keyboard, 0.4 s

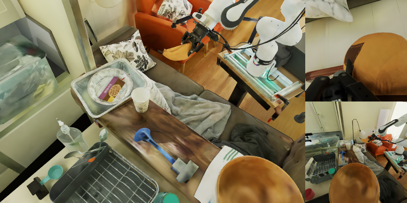R 176 779 921, -59 69 -41, 51 -7 -86, 65. Camera 1466, 0 80 59, 100 0 0

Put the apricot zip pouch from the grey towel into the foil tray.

> a58 r34 s35 i1 e3 j1 x40
